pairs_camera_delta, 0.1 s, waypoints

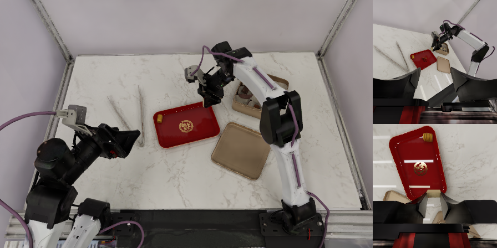R 71 -88 1046, -60 44 67, -3 -84 54, 34. L -168 19 738, 51 -68 53, 76 7 -65, 87. Camera 955, -3 -50 -86

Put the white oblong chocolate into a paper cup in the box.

R: position x=+40 y=-40 z=-30 rotation rx=+6.0 ry=-4.4 rz=+0.8 grip=-15 | L: position x=+0 y=+1 z=+0 rotation rx=+0.0 ry=+0.3 rz=+0.0
